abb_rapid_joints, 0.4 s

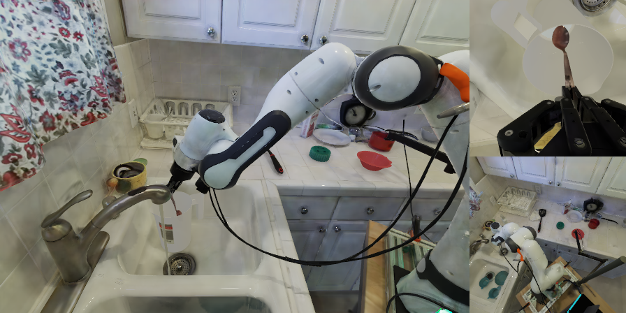R joints -6 44 13 -97 -18 166 6, 773 101 45, 43 11 -89, -24 97 0, 8. Camera 312 532 569, 39 -76 -51, -87 -49 6
MoveAbsJ [-6.0,43.7,13.1,-97.3,-17.8,166.1,6.3], vmax, fine, tool0;
g_MoveTo 8.4;

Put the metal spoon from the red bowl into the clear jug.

MoveAbsJ [-2.0,55.1,8.6,-90.3,-18.7,172.8,8.5], vmax, fine, tool0;
g_MoveTo 0.0;
